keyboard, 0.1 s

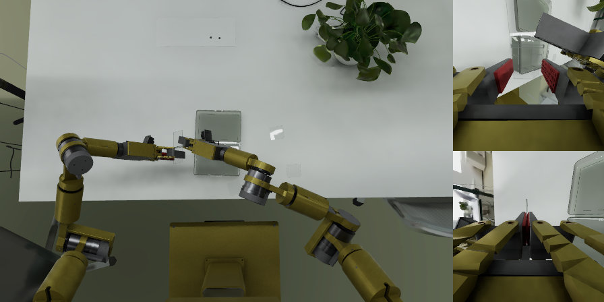R -139 1215 207, -67 67 31, 71 71 2, 1. L -163 1228 159, 71 71 1, 71 -71 2, 46. Camera 1356, 0 99 14, 100 0 0

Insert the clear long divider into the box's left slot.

R> x1 L> z15
